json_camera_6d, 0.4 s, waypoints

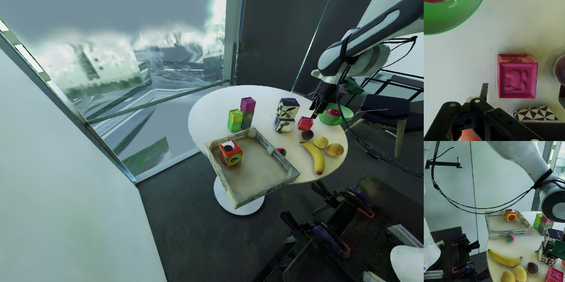R 527 -144 711, 1 71 70, -37 66 -66, 80. Camera 516, -1 -69 -72
{"arm": {"position": [0.527, -0.144, 0.711], "rotation": [0.928, 0.255, -0.271, -0.372, 0.655, -0.658], "gripper": 0.080}}

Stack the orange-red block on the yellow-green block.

{"arm": {"position": [0.525, -0.100, 0.758], "rotation": [0.934, 0.249, -0.256, -0.357, 0.673, -0.648], "gripper": 0.081}}
